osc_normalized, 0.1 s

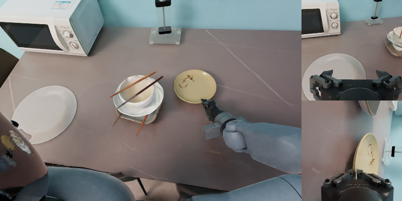R 530 -316 36, 80 30 -53, 49 20 85, 7. L 297 442 250, 74 -33 -59, -39 -92 3, 103. Camera 9 -211 858, 53 13 -84, 7 -99 -11

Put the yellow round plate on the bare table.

[0.000, 0.011, -0.028, -0.001, 0.003, -0.024, 1.00, 0.000, 0.000, 0.000, 0.000, 0.000, 0.000, -1.00]
